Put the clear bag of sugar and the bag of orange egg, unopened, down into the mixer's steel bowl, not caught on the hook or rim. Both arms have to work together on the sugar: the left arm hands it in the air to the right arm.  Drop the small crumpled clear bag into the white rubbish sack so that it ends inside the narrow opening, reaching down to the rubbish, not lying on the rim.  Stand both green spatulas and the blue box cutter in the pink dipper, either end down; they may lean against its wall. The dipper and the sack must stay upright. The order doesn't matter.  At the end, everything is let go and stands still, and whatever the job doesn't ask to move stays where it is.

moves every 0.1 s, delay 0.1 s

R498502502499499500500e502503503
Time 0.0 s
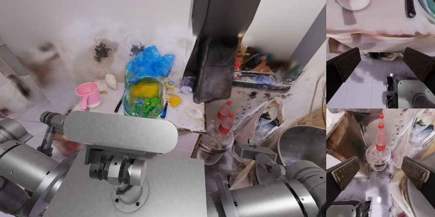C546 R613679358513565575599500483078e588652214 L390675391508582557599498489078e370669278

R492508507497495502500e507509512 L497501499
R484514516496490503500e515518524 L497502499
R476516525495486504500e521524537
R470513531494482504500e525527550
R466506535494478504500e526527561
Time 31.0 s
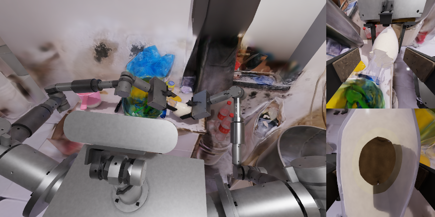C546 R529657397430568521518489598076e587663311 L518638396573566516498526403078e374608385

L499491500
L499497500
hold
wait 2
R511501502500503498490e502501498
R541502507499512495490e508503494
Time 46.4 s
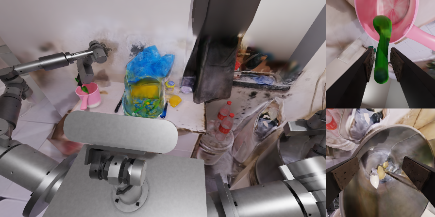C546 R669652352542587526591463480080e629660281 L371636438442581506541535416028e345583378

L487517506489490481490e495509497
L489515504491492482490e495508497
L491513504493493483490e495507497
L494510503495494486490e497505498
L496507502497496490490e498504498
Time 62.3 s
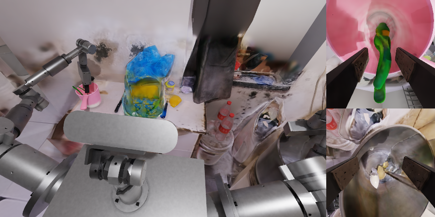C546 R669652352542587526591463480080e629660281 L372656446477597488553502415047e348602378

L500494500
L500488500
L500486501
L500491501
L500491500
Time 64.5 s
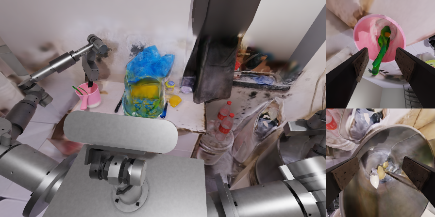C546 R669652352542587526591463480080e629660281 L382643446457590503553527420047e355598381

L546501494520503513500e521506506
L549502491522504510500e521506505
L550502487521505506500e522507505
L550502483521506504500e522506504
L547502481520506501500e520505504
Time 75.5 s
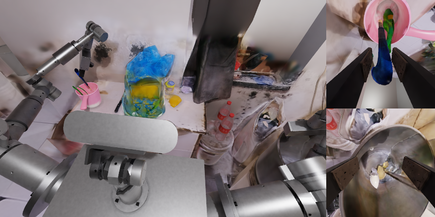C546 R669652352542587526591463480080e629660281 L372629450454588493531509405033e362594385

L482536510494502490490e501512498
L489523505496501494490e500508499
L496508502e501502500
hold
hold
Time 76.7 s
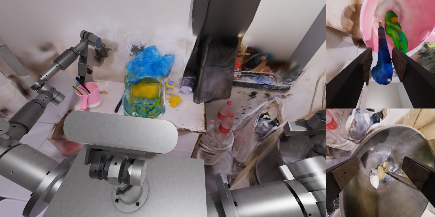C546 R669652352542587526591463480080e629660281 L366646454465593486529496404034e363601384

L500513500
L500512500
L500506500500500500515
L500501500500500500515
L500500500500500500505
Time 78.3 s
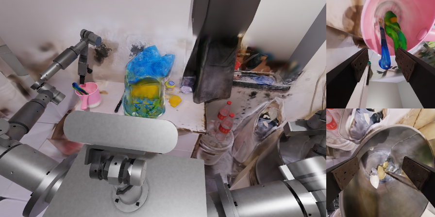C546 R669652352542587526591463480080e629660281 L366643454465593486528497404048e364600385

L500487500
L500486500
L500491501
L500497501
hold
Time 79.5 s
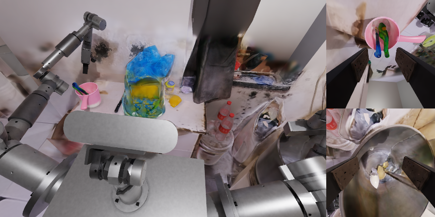C546 R669652352542587526591463480080e629660281 L381623453465593487528497404048e372588388

L500500500
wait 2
R498501502e500500501
R493504510501500501500e498501505
R486508520502501502500e495502509
R479511530503501503500e492502514
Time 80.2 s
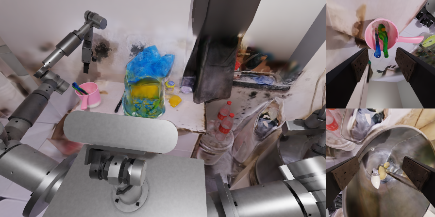C546 R667654354541587527591464480080e628661283 L382622453465593486528496404048e373587388

R470514539503501504500e489503518
R461517546504501504500e487503521
R453517552505500504500e484503523
R445518555505500505500e482502526
R436517557505501505500e480501528
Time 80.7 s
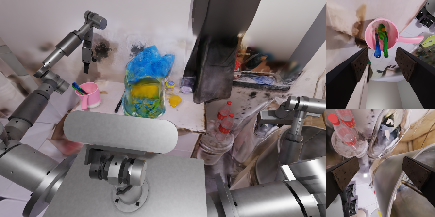C546 R647662378534588533593473475080e621662293 L382622453465593486528496404048e373587388

R428516557506500504500e478500529
R421515556507500502500e477499529
R416513553508500502500e477497530
R412511549509499502500e476495530
R410510544509499500500e476493530
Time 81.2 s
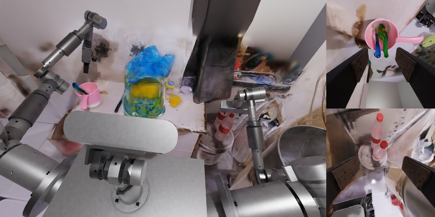C546 R606671408530585544594483470080e610661308 L382622453465593486528496404048e373587388

R410508538510499500500e476491530
R412505533511498500500e476490528
R418504527512498499500e477489526
R422504523513498499500e478488524
R428503519513497499500e479487523
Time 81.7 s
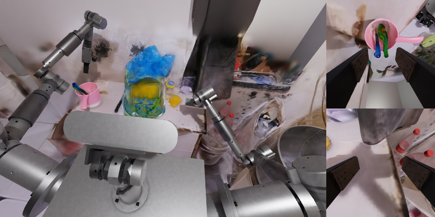C546 R560676427529574560594490467080e597656323 L382622453465593486528496404048e373587388

R436501516513497499500e481487521
R444500514513497499500e482487519
R451499512512497499500e484487516
R458498510511497500500e486488514
R467498508510497500500e489490511
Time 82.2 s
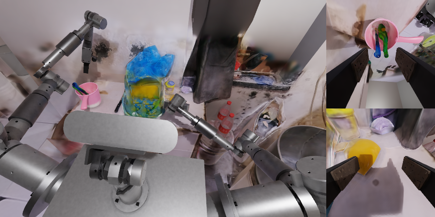C546 R529677435527557577595497470080e588650333 L382622453465593486528496404048e373587388

R475498507508497500500e492492509
R482499504505498500500e494494506
R490499502503499500500e496497503
R496499501e499499501
hold
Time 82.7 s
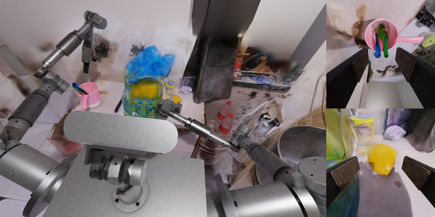C546 R519676438524549584596500473080e584646337 L382622453465593486528496404048e373587388

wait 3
R501505503503500499500
R502511505505500498500
R501513505505500498500e494514486
R500507503e493514484
R501507503502500500500
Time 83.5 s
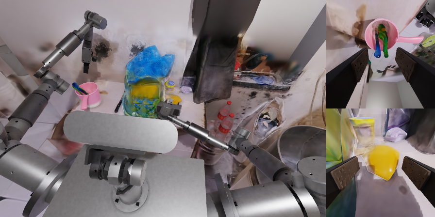C546 R519680440525542587596499473080e582649334 L382622453465593486528496404048e373587388

R502509507503500499500
R502510507504500498500
R501507505503500499500e494509488
R502504506e493509488
R502506507
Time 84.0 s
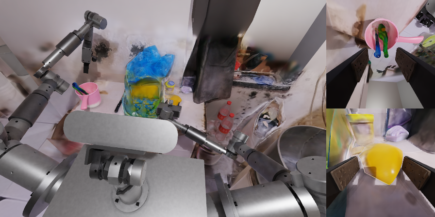C546 R520683444525537589596499473080e580652331 L382622453465593486528496404048e373587388

R502504507
R502502506
R501502503e497504494
Re497505493
R499501499500500500473
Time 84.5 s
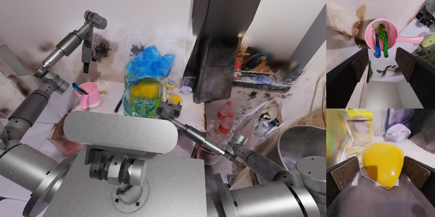C546 R521684446525537589596500473080e578653329 L382622453465593486528496404048e373587388

R499500500500500500473
R500500500500499500483
R500500500500499500484
R499500500500500500484
R500494499
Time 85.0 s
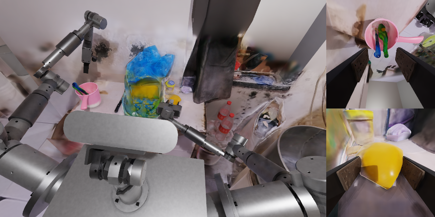C546 R521684446525537590596500473070e578654329 L382622453465593486528496404048e373587388

R500488497
R499488498
R500488498
R500486498e496505493
R500491499e496505492
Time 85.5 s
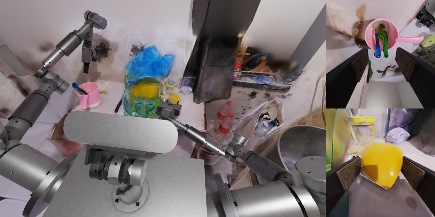C546 R520680445525538589596499473070e578654328 L382622453465593486528496404048e373587388

hold
hold
hold
hold
R501498497499501502490e500501498
R502492488496504508490e498505492
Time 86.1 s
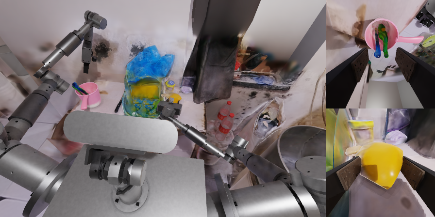C546 R521679444525538589596500473070e577655326 L382622453465593486528496404048e373587388

R507485478493507516490e496510485
R516479471491509521490e496513478
R529475467490512524490e495514475
R540474467490514525490e494513474
R548476468491514523490e494512475
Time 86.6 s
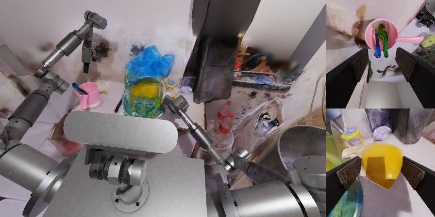C546 R530668430522559578585527455070e575660317 L382622453465593486528496404048e373587388

R549482470492512519490e496510478
R542488475494510515490e497507482
R527494484497506509490e499505489
R510498494499502503490e500502495
hold
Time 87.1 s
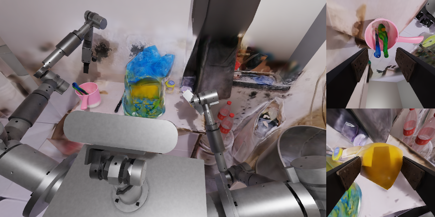C546 R550660418518572567566542438070e573664308 L382622453465593486528496404048e373587388

hold
hold
hold
R510501498500501501490e504502496
R538504493499504502490e513506489
R575506485498507503490e523510479
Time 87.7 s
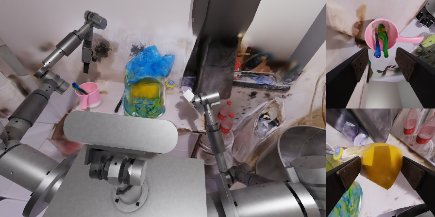C546 R553660417517572567565543438070e575665306 L382622453465593486528496404048e373587388

R607505472499511502490e533513468
R629500455500514500490e541513458
R638493438500514496490e545510451
R635481423501514490490e546506445
R621467415502513486490e545500442
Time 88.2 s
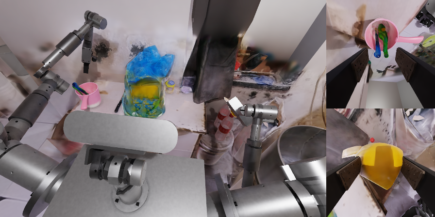C546 R616657393533571562551542425070e593670287 L382622453465593486528496404048e373587388

R599459415501510483490e540495445
R573458425499508482490e533491451
R547464443498506485490e525491463
R524477466499503490490e514493477
R508491487500501496490e504497489
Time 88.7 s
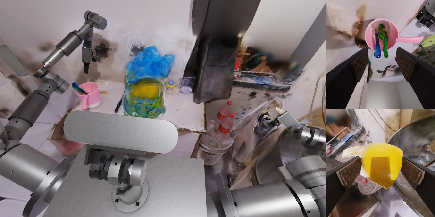C546 R657638356560558555549527417069e611668263 L382622453465593486528496404048e373587388

R501499498
hold
hold
hold
R505502500499501501490e500500502
R519509500499504503490e498501508
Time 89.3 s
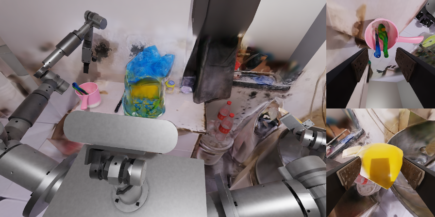C546 R658637354561557555549526417069e612668261 L382622453465593486528496404048e373587388

R535518499499509506490e494503513
R546528497497513509490e493503522
R553539495496515512490e491503528
R553552492496516515490e488503531
R546564489495516518490e486502533
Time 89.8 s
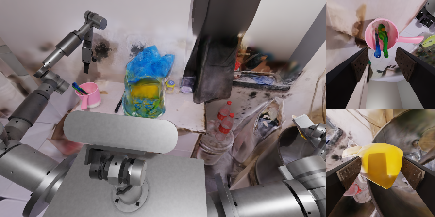C546 R680652352561570538526528408069e609669271 L382622453465593486528496404048e373587388

R534574489494514520490e486500535
R520581491493512521490e486499534
R506583492493510522490e487497533
R492579495493507522490e487496530
R481571499494505520490e488496527
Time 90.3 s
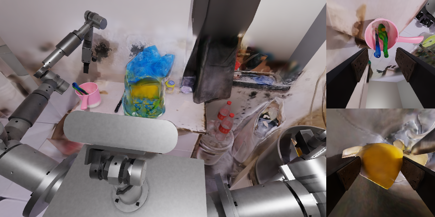C546 R693694346535592515494519402069e602669288 L382622453465593486528496404048e373587388

R476559502496503517490e488496521
R478543503497501513490e491497515
R485524503498500507490e495498509
R494508502e497499503
hold
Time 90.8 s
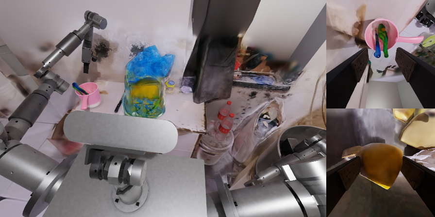C546 R683718347513599508487510401069e597667297 L382622453465593486528496404048e373587388

hold
hold
hold
R500500500500500500514
R500500500500500500510
hold
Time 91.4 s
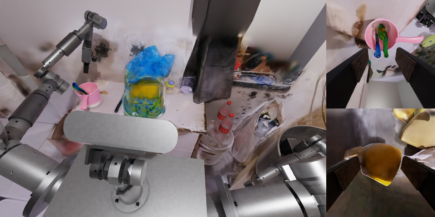C546 R683718347513599508487510401077e597667298 L382622453465593486528496404048e373587388

hold
hold
hold
R500494500
R500488500
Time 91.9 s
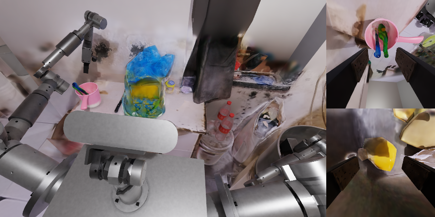C546 R683717347513599508487510401079e597667298 L382622453465593486528496404048e373587388

R501491500
R500493500
R500491500
R500494500
hold
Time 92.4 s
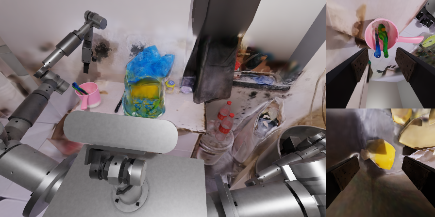C546 R684713347514599509487510401079e598666299 L382622453465593486528496404048e373587388

hold
hold
R502490501501501499500e503500500
R505463505503502495500e509499498
R505433510505503491500e516499495
R498413512507502488500e522498493
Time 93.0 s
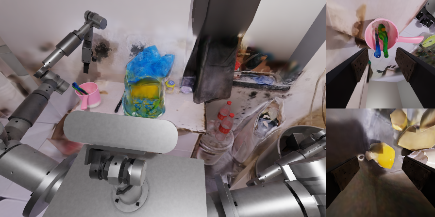C546 R685701348519598511485514402079e601666298 L382622453465593486528496404048e373587388

R485407510508500487500e525497491
R473413506508499487500e525497490
R466428502507498489500e523496491
R467449498504497491500e519496492
R479473497502498494500e512498495
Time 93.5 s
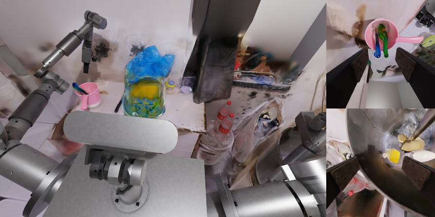C546 R672657352539589524490530405079e612665294 L382622453465593486528496404048e373587388

R492490499e504499498
R499499500
R500500500
hold
hold
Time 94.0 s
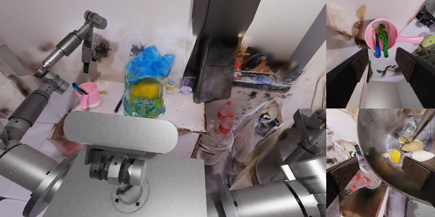C546 R668652352542587526493532405079e615664293 L382622453465593486528496404048e373587388

hold
hold
hold
hold
hold
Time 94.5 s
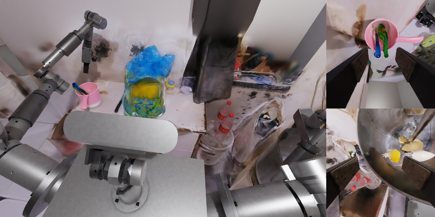C546 R668652352542587526493532405079e615664293 L382622453465593486528496404048e373587388

hold
hold
hold
hold
hold
